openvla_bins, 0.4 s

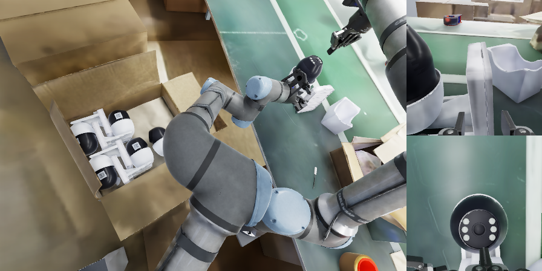R 492 -327 807, -24 37 90, 94 -14 31, 0. L 414 -158 867, 78 -1 62, 30 88 -37, 42. Camera 727, 24 -37 -90

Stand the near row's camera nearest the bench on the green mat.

128 128 128 128 128 128 0 61 95 140 82 92 84 122
